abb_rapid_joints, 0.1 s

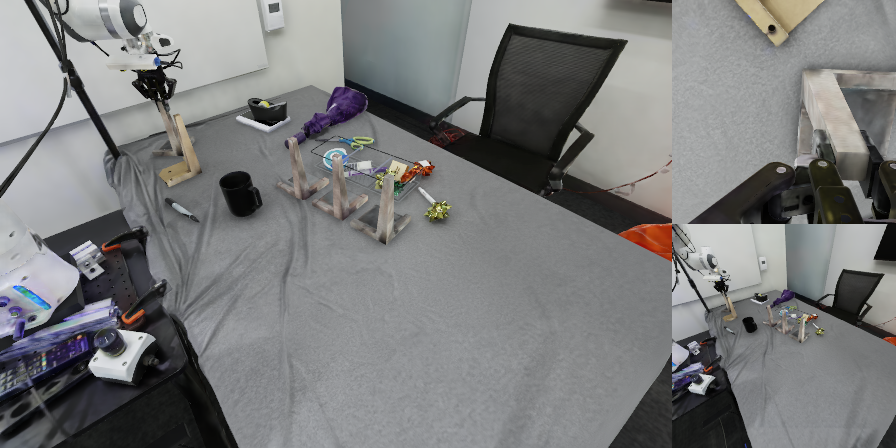R joints 21 34 32 -102 -20 130 10, 418 498 174, -4 1 -100, -76 64 4, 19. Camera 263 -713 611, 40 62 -68, 81 -59 -6
MoveAbsJ [21.2,33.9,31.6,-102.4,-20.0,129.7,10.0], vmax, fine, tool0;
g_MoveTo 19.0;

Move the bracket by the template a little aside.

MoveAbsJ [21.5,34.9,31.5,-100.6,-20.3,129.3,9.6], vmax, fine, tool0;
g_MoveTo 0.2;
